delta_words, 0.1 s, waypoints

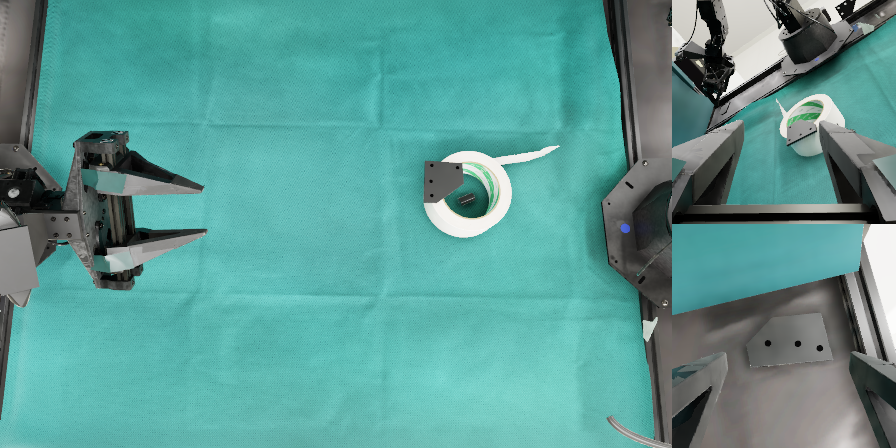R 554 764 476, 15 73 67, 97 0 -22, 69. L -129 570 126, 100 0 -2, -2 56 -83, 40. Camera 814, 2 98 20, 100 -2 0

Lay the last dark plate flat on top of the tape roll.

R right 2 down 19 away 12 ccw 1 tipright 1 open 1 L right 0 tipaway 0
